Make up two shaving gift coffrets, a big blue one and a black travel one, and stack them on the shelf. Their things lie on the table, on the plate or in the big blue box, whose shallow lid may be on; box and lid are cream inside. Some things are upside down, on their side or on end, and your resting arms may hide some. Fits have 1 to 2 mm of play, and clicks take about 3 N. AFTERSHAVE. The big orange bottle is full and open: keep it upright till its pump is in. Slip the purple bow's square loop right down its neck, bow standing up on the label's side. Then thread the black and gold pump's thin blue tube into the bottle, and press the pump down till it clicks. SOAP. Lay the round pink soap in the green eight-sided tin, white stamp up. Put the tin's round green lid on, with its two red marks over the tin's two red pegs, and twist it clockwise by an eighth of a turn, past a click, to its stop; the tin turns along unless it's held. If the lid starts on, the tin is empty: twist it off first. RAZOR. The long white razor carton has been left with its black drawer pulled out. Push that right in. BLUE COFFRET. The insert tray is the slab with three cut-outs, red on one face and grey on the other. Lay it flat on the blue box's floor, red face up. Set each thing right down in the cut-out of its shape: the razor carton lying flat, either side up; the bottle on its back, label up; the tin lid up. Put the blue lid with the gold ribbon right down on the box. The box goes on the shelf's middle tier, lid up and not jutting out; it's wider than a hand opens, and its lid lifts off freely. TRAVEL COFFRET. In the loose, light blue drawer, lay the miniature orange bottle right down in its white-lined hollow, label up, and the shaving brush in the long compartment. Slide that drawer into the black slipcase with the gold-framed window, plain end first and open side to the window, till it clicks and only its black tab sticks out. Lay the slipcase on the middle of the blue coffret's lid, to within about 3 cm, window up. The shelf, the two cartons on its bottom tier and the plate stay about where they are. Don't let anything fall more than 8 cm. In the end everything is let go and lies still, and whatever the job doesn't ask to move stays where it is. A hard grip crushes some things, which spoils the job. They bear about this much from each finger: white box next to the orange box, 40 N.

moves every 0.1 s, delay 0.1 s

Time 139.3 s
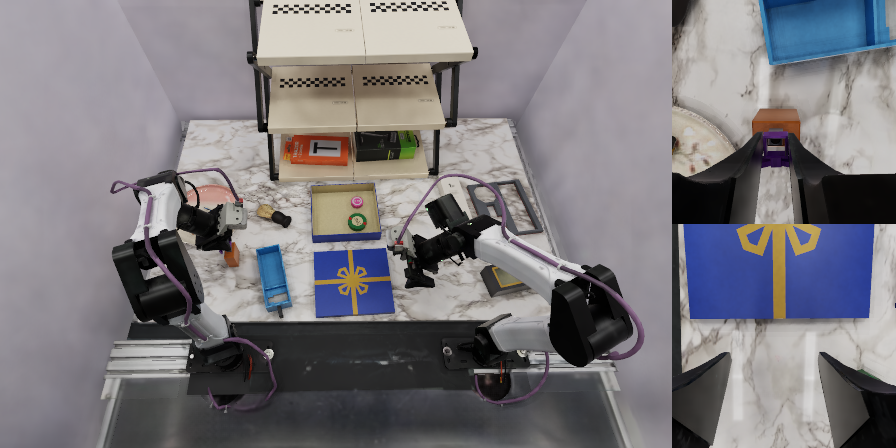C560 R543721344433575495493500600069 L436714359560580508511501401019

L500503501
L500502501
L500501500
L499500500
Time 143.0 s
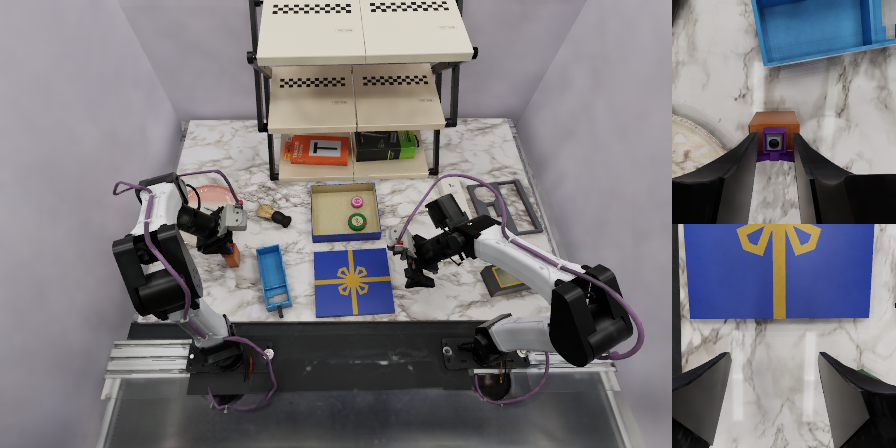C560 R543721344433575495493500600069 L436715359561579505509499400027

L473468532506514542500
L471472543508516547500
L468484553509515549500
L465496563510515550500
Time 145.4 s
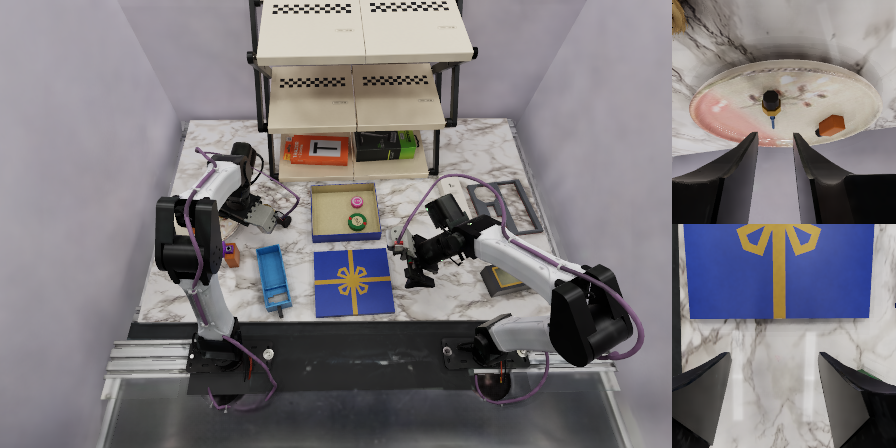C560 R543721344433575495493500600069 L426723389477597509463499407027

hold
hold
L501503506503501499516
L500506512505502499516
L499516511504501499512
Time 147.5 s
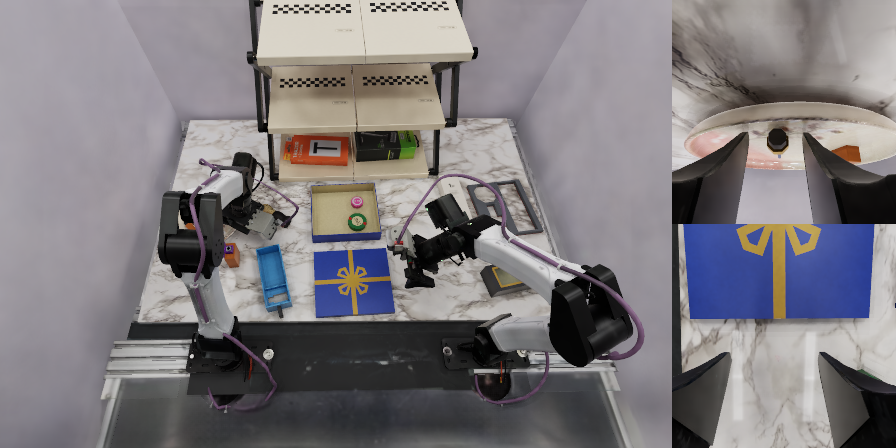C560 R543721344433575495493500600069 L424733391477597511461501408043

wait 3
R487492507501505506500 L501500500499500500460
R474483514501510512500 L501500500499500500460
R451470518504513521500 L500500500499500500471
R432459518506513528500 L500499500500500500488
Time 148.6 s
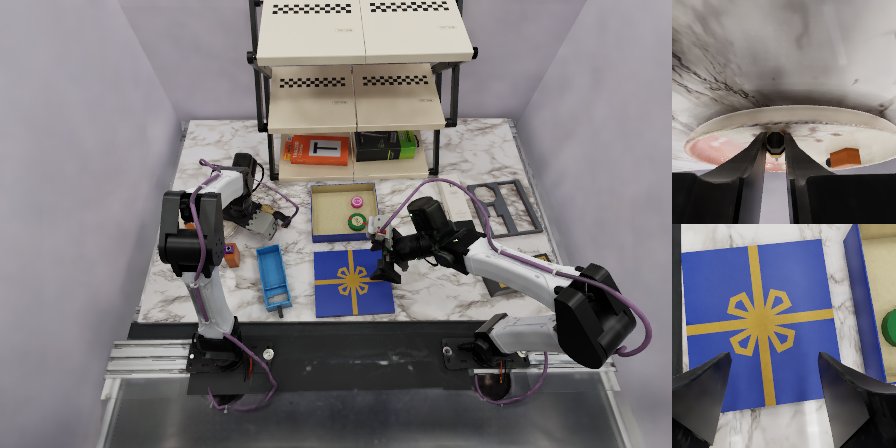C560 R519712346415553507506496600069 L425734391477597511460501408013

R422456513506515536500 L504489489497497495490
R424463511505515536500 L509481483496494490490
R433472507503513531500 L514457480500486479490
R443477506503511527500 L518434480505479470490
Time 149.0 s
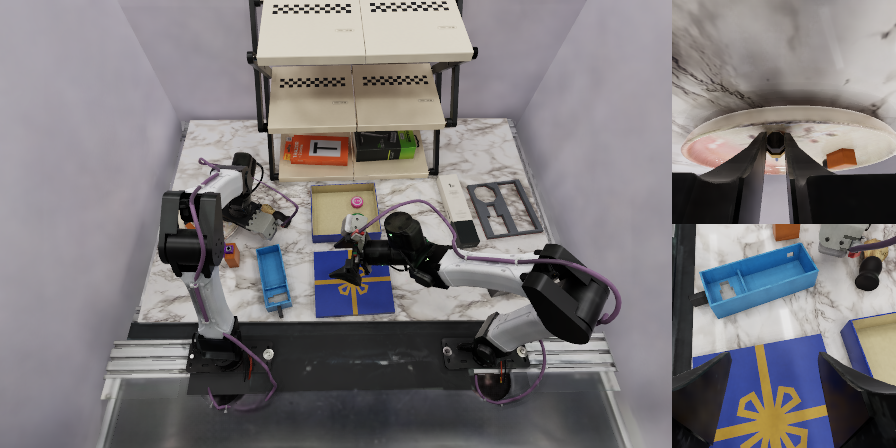C560 R496707345405529514514497599069 L425733389480598507462499408013

R458479507502510522500 L518412483513472464490
R467477507503508518500 L518400487519469461490
R477472509504506515500 L520409482520468458490
R483470509505505513500 L521421478518469456490
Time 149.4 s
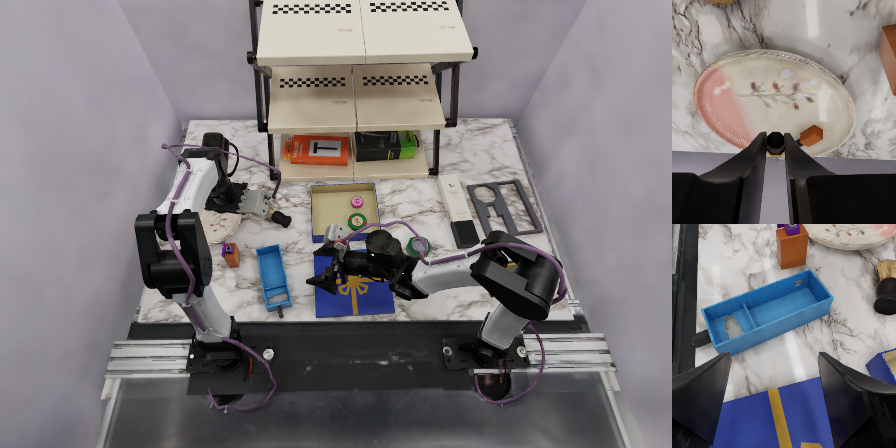C560 R485711343404519518519501598069 L427711385508598518488518402013

R488472508504504511500 L522436475517470454490
R491477507503504509500 L522443476517470454490
R491480506503503508500 L522453474517471453490
R492481505503503507500 L522460474518472453490
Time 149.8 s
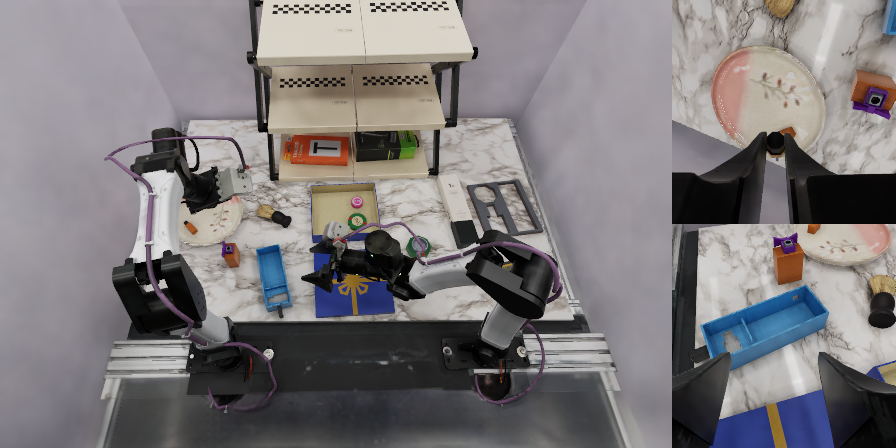C560 R483708344403515520520501598069 L428693377534585541529532410013

R492482505503503507500 L519468478520473454490
R493483504503502506500 L517471482521473455490
R496488504502502505500 L513476485522474456490
R499494502 L510479487522474457490
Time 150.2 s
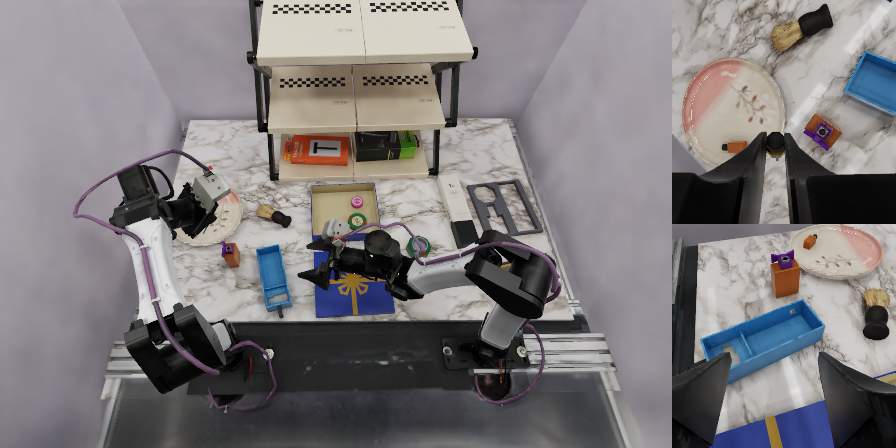C560 R481704345403510522522499598069 L431689366545561565568523431013

R500499501 L507487490520478464490
L506492492518482470490
R501503499 L506496497515490481490
R501504499 L505501500511495488490
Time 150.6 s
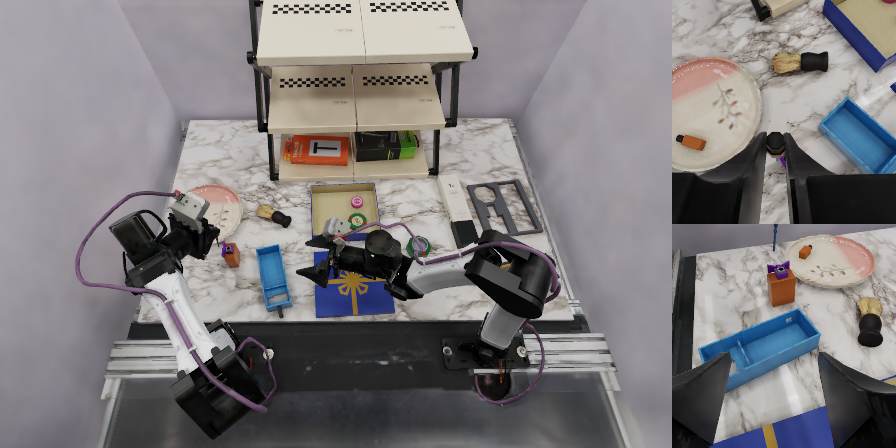C560 R481703346403507523523499597069 L432692360540536584590505456013

R501503499 L504499503508499494490
R501503499 L503499504507501497490
R501503499 L502497503506501499490
R501503499 L502495503506502500490
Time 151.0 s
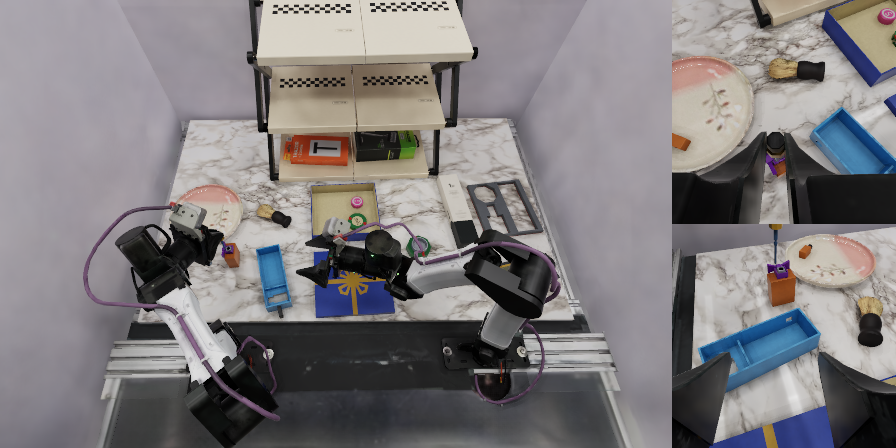C560 R481703346403507523523499597069 L433695359539530587592499460013

R501503499 L502493503505502500490
R501503499 L502492503505502501490
R501503499 L502492502505501501490
R501503499 L502492502505501501490
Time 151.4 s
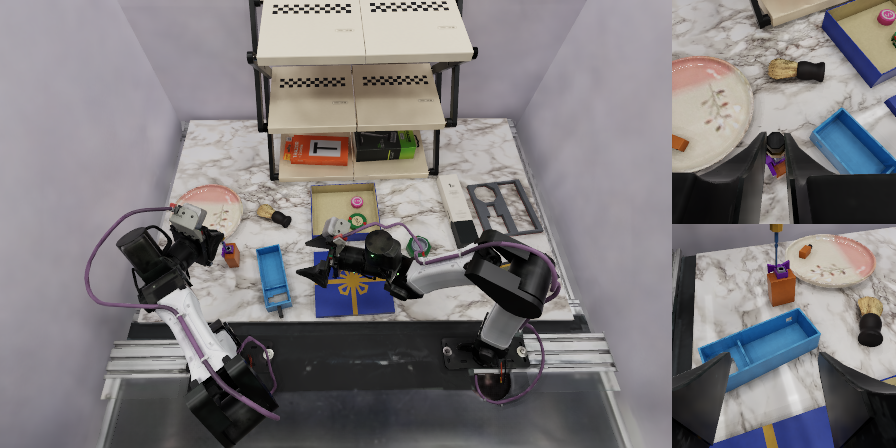C560 R481703346403507523523499597069 L433696359539529587591499460013

R501503499 L502492502505501501490
R501503499 L502494502504502500490
R501503499 L501495501503502500490
R501502499 L501497501
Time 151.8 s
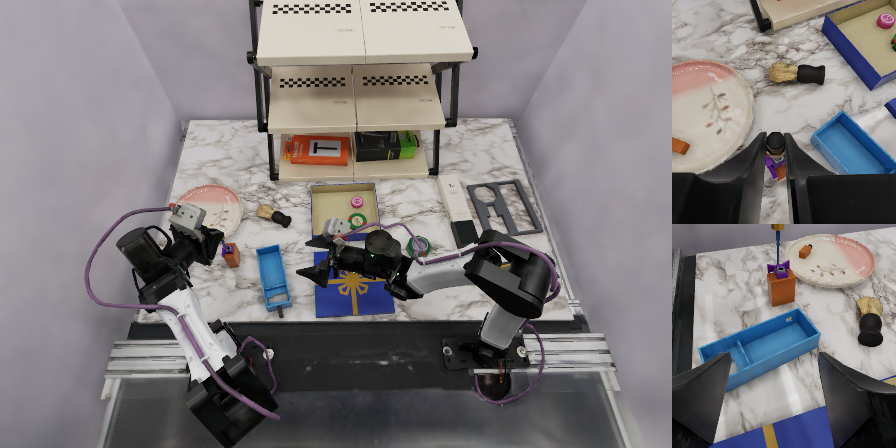C560 R481703346403507523523499597069 L433695360539527588591499459013

R501502499
R501502499
R501502499
R501502499
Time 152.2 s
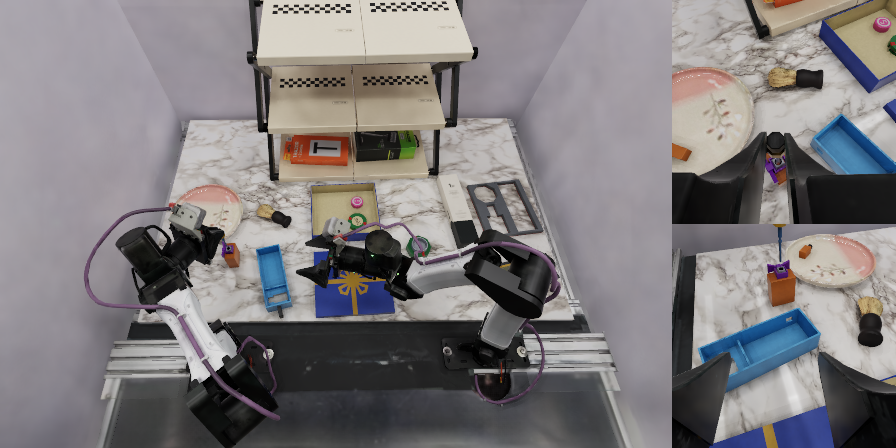C560 R481703346403507523523499597069 L433694360541525588591501458013

R501502499
hold
hold
hold
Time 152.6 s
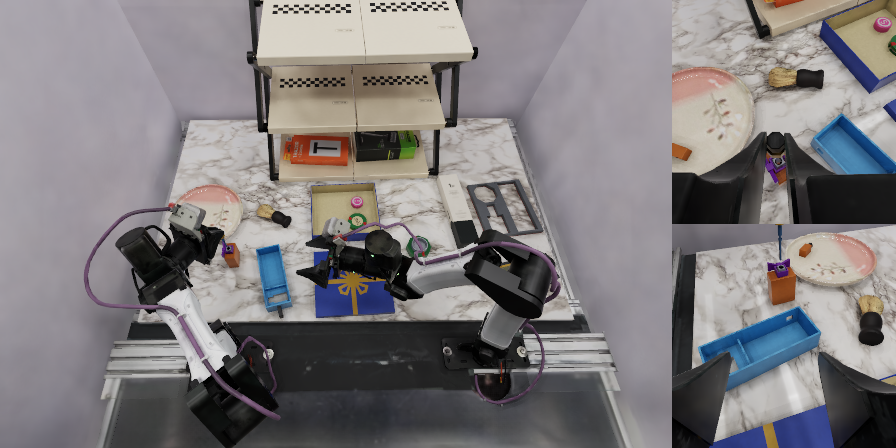C560 R481703346403508523523499597069 L433694360540525588591501458013

hold
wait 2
L500504500500500498490
L501507501501500496490
L501506501501500497490
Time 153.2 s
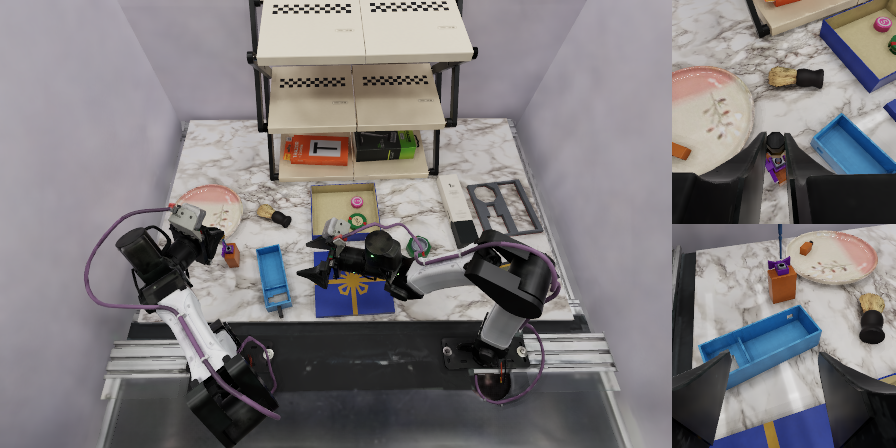C560 R481704346403508523523499597069 L433695360540526588591500458013

L501500502502500498490
L500494503503500500490
L500495502
L500496502
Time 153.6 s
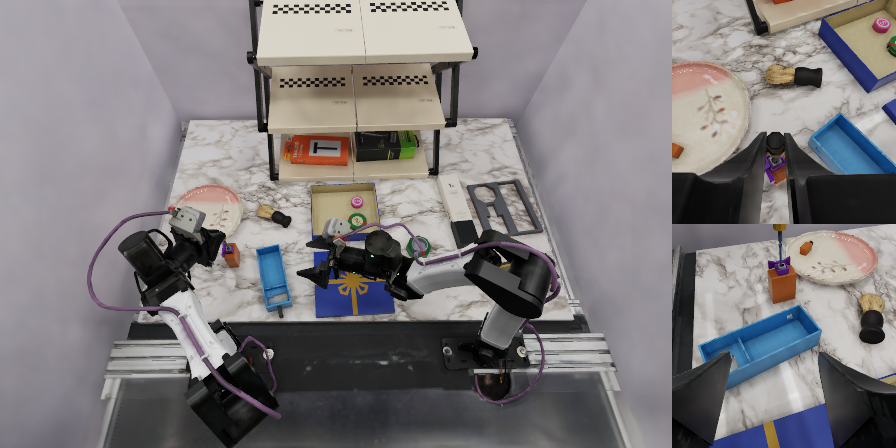C560 R481704346403508523523499597069 L433697360541525588591497459013

L500496502
L500497501
L500498501
hold
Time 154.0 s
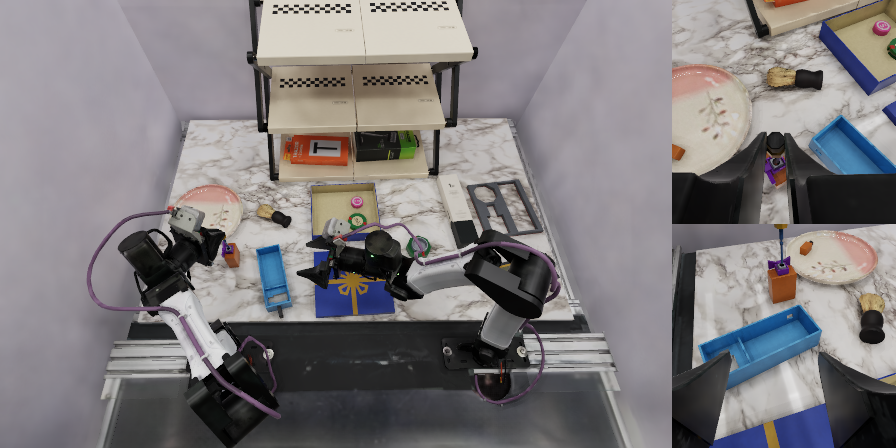C560 R481704346403508523523499597069 L433696360541524588591498459013

hold
hold
hold
hold
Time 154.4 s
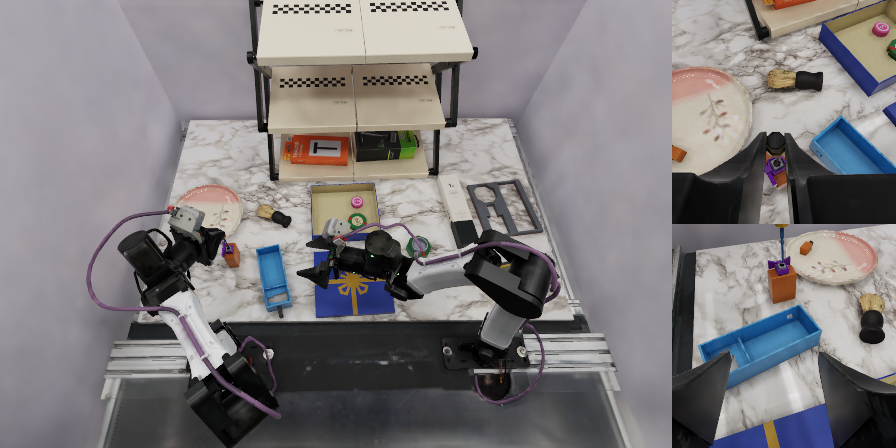C560 R481704346403508523523499597069 L433696360541523588591498459014

hold
L500501500501500499490
L500502500
L500504500
L499503501
L498502501502500501490
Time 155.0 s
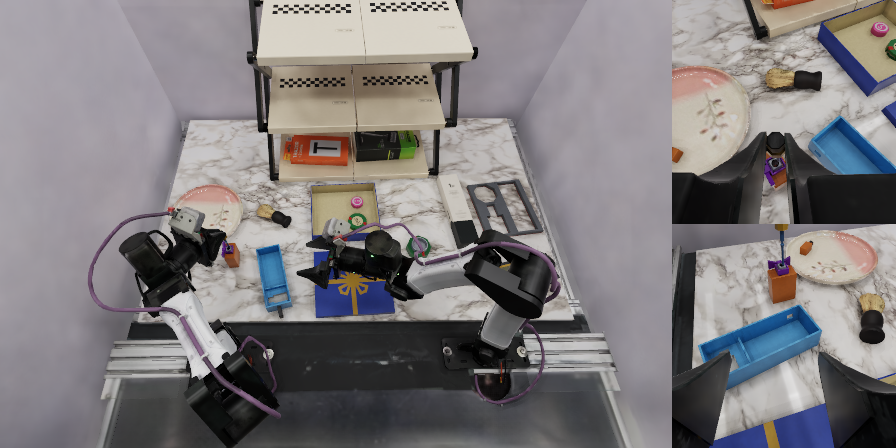C560 R481704346403508523523499597069 L433697360541522588591497458014

L498504501
L498506501
L499507501
L499510500
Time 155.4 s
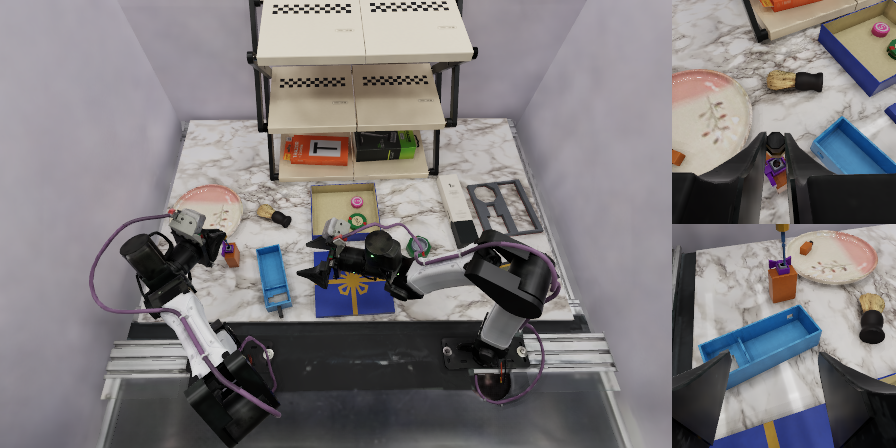C560 R481704346403508523523499597069 L433697361542520589590500457014

L499513499498499499490
L500500500500500500490
L500500500500500500490
hold
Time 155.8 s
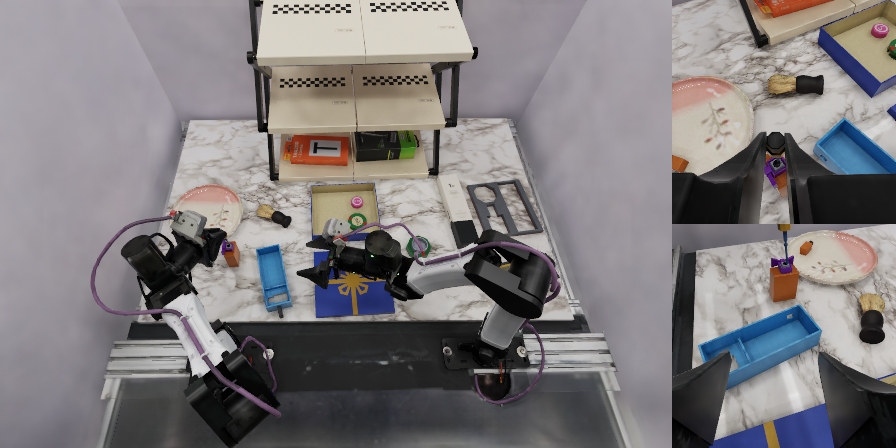C560 R481704346403508523523499597069 L434697361543518588590503456014

hold
L500500499
L500499499499500499490
L501501498497499499490
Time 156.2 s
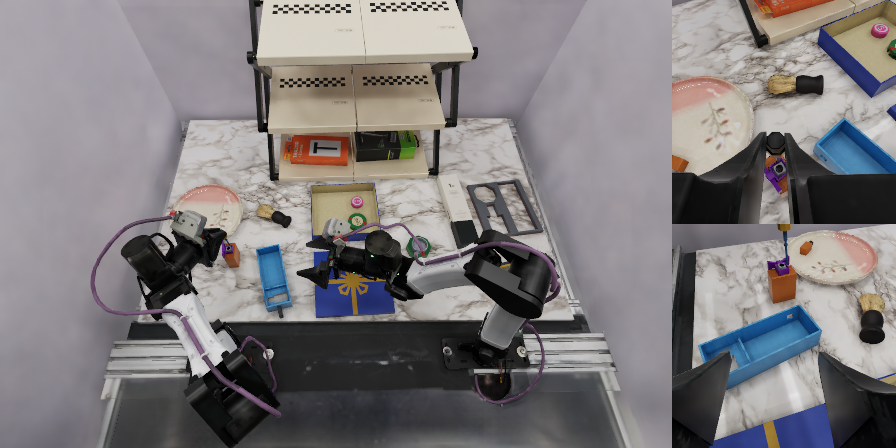C560 R481704346403508523523499597069 L434697361543518588590502456014

L501503497495499499490
L500503496491498500490
L499504496488497501490
L497501497487497502490
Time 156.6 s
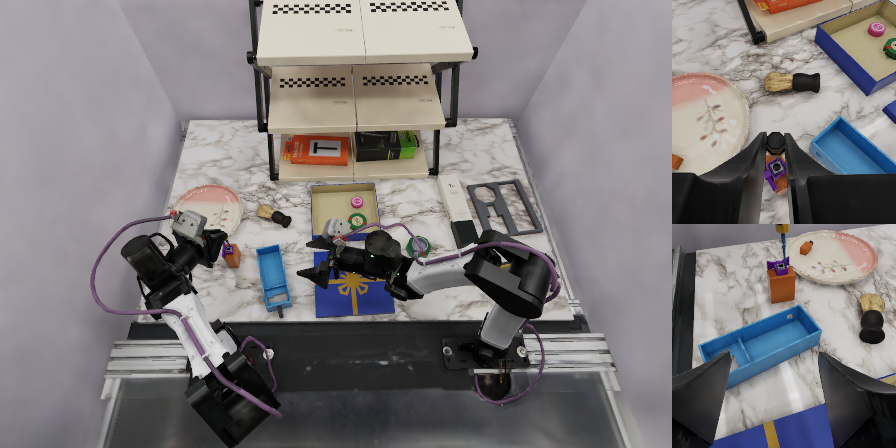C560 R481704346403508523523499597069 L434697360543520588590500456013

L496500499488497504490
L495499500491498504490
L495498501493498504490
L496498501495499504490
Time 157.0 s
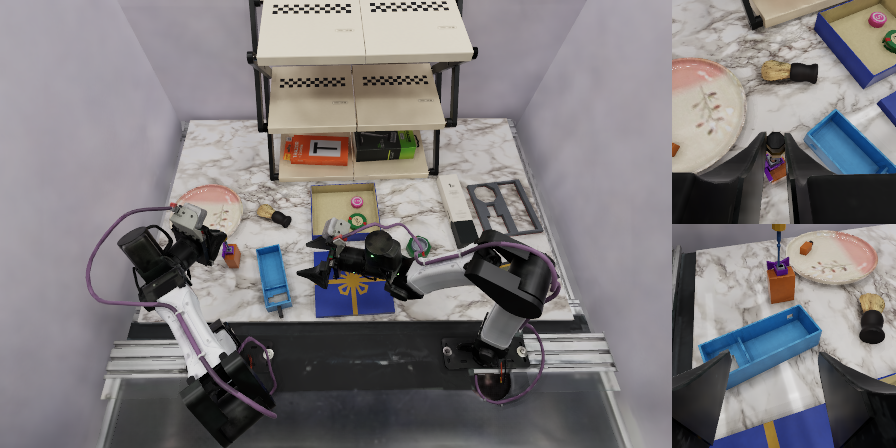C560 R481704346403508523523499597069 L434696359542529586590496458014

L496496502497499504490
L497496502499499504490
L496496502500499504490
L497496503500500504490
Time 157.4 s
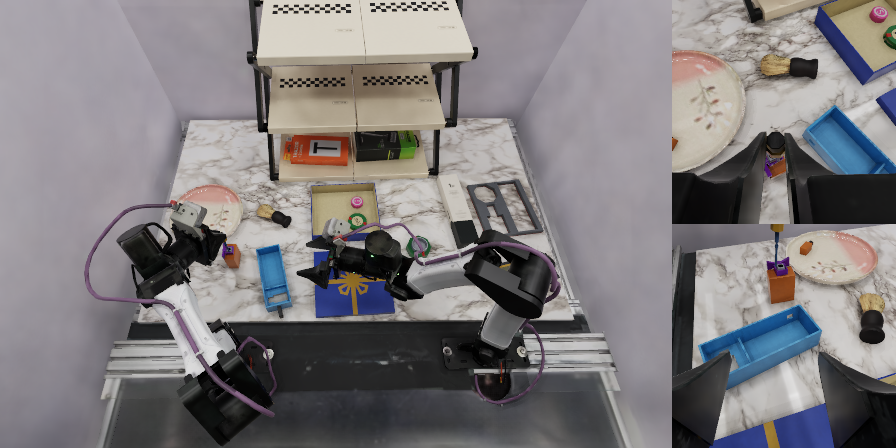C560 R481704346403508523523499597069 L434697359541532585591494458014

L497496503500500504490
L497496503500500504490
L497497502
L498499500
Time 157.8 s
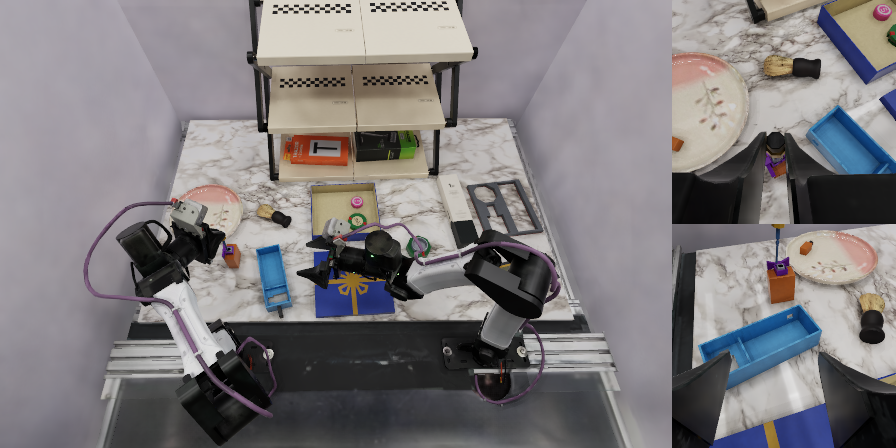C560 R481704346403508523523499597069 L433696360541533585591497458014

hold
hold
hold
hold
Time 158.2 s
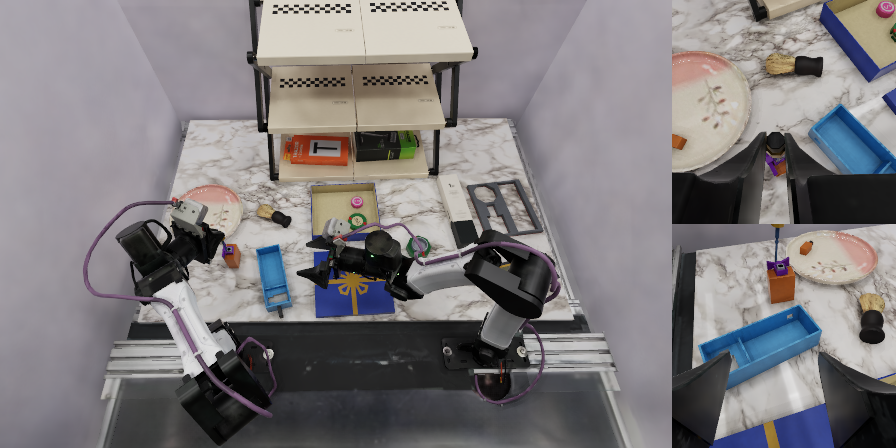C560 R481704346403508523523499597069 L433696360540534585591498458014

hold
L501496501505502498490
L503493502509505497490
L503497501510505495490
L503504499509504494490
L504508497505503493490
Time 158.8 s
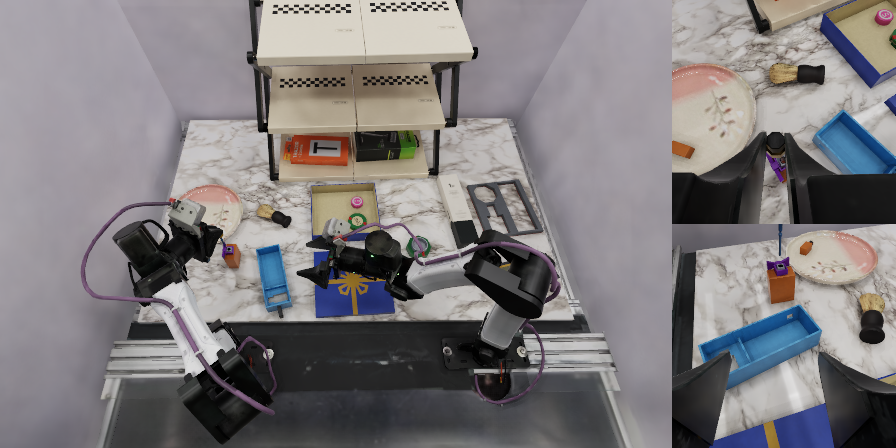C560 R481704346403508523523499597069 L432694361541528586590501457014

L505506497503503494490
L506501498502503496490
L506502497501503496490
L505504497501502496490
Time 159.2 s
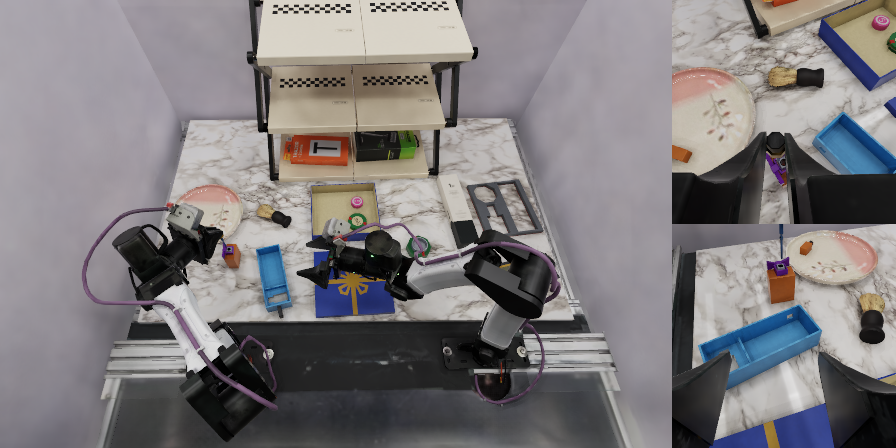C560 R481704346403508523523499597069 L432695361543525587590500456014

L505504497501502496490
L504505497500502497490
L503503498
L502501499
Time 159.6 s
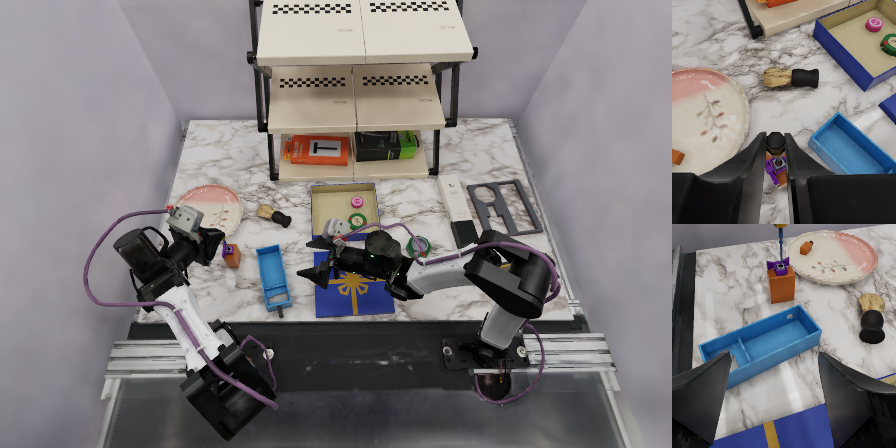C560 R481704346403508523523499597069 L433696360545523586589498454014

hold
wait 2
L499502500
L499503500501500500490
L499504500
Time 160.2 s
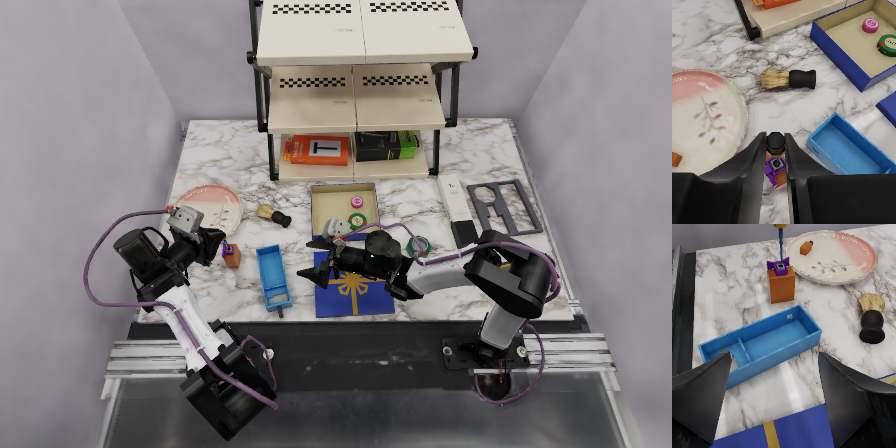C560 R481704346403508523523499597069 L433696360546523586589497454014

L499504500
L499502501
L499501502502501502490
L499504502
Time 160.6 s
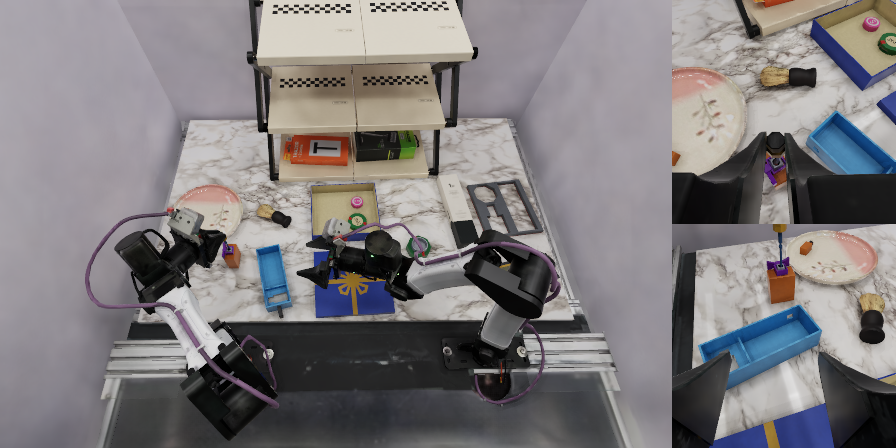C560 R481704346403508523523499597069 L433697360546522586589497454014

L499507502
L499507502
L499508501
L500507501500500500490
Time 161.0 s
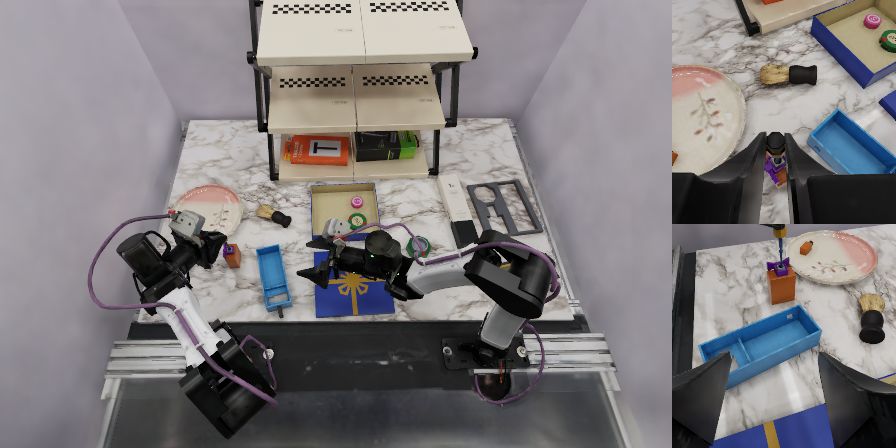C560 R481704346403508523523499597069 L433699360546522586588497453014

L500507500
L500506500
L499503501
hold
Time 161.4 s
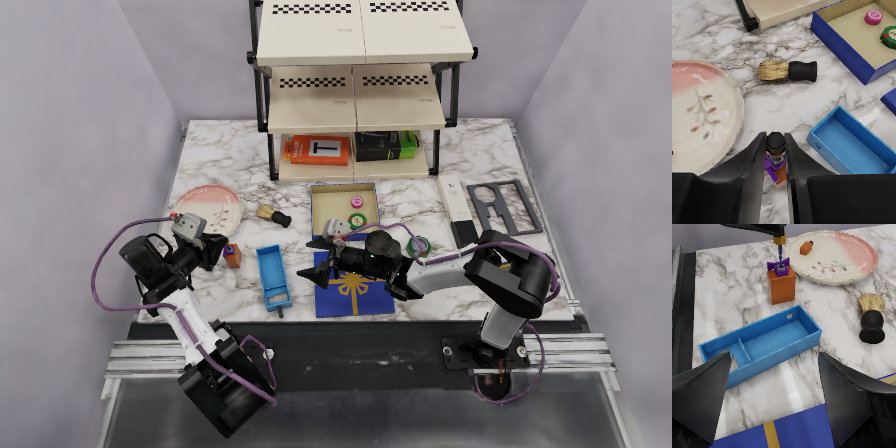C560 R481704346403508523523499597069 L434701359546522586588497453014

hold
hold
hold
L499500502502500501490
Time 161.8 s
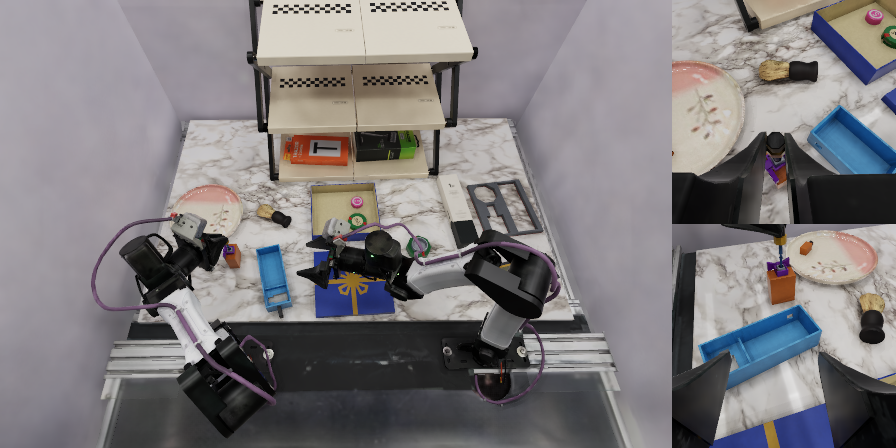C560 R481704346403508523523499597069 L433701360546522586588497453014

L498500503503499501490
L498505503504499501490
L499508503504499500490
L499510503504499500490
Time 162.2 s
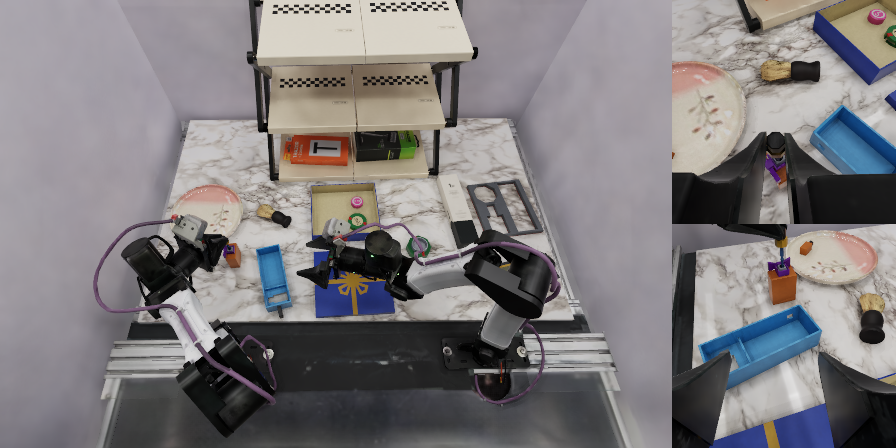C560 R481704346403508523523499597069 L433703360546521587589499454014

L498510503504499500490
L498509503504499501490
L498510503504499501490
L499514500500498499490
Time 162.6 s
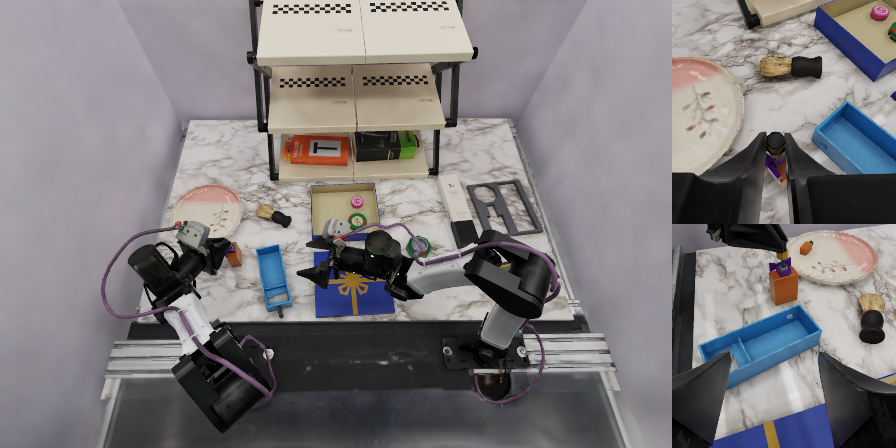C560 R481704346403508523523499597069 L434708360546518587589499454014

L501519498496498496490
L500519496494496495490
L500522495491495494490
L500525493489494493490
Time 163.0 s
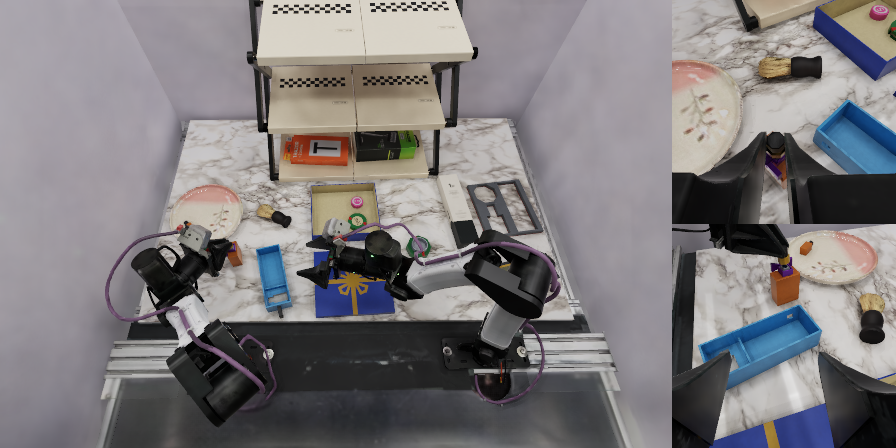C560 R481704346403508523523499597069 L434709360547516587588501452014

L501528492487494492490
L501529492487494492490
L501529492487494492490
L501528492487494492490
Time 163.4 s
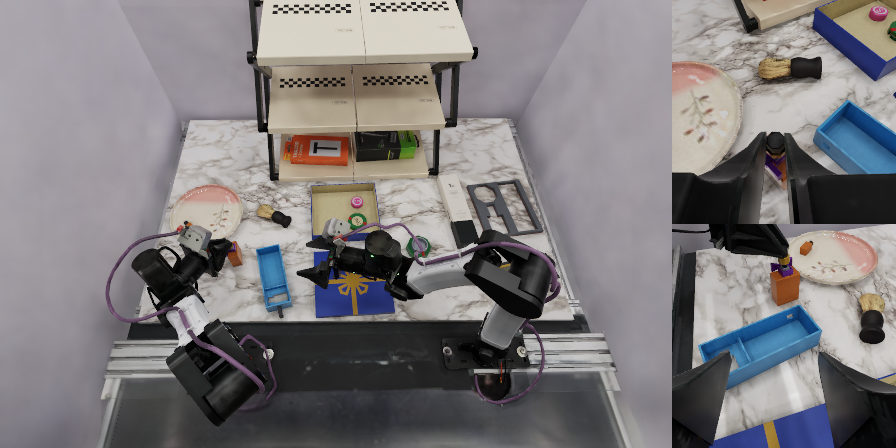C560 R481704346403508523523499597069 L434709360547515587588501452014

L502527492487494492490
L501521494490496494490
L501514496493497496490
L500512497494497496490
L498509498495497497490
L499510498495497497490
L499510498495497497490
L499510498495497497490
L499510498495497497490
L499510498495497497490
L499509498495497497490
L499509498495497498490
